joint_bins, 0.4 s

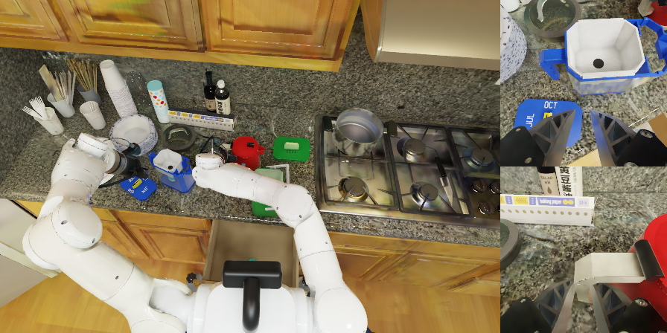R joints 5 -103 -16 -53 142 5 -66, 646 135 88, 75 -5 -66, -7 -100 0, 13. L joints -67 -54 104 -82 -107 23 -46, 496 401 152, 39 -23 -89, -51 -86 0, 17. Camera -104 6 1113, 55 1 -83, 3 -100 1

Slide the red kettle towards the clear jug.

128 128 129 128 128 129 128 0 146 141 133 156 143 112 107 59
